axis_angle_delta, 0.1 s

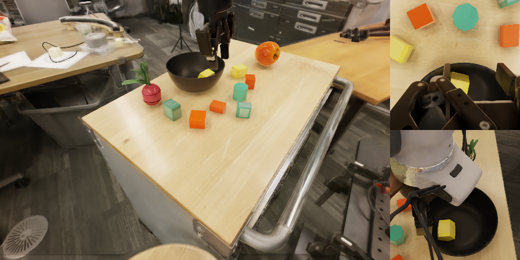R 611 -13 96, -13 -7 -99, -13 99 -5, 60. Camera 359 392 313, 46 -54 -70, -78 -63 -2

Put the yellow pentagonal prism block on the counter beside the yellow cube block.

position: 3.7 -0.6 0.2; rotation: 0.37 0.21 -0.91 7.2; gripper: 6.0
